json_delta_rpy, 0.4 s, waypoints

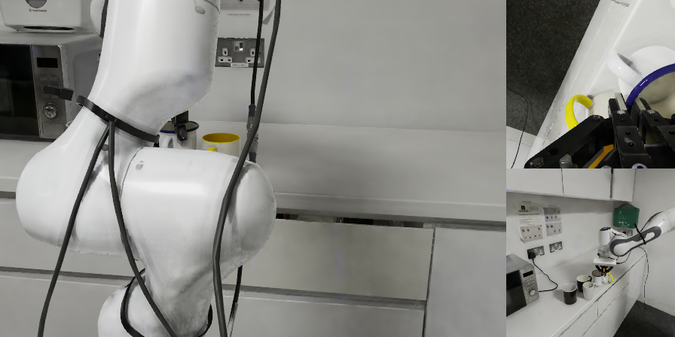R 652 139 107, 7 -12 -99, 89 45 1, 9. Camera -537 -186 435, 94 14 -31, 15 -99 0

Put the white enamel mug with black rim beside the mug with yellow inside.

{"arm": {"position": {"x": 2.9, "y": -14.6, "z": 108.1}, "rotation": {"roll": 0.0, "pitch": 0.4, "yaw": 0.4}, "grip": 0.00}}
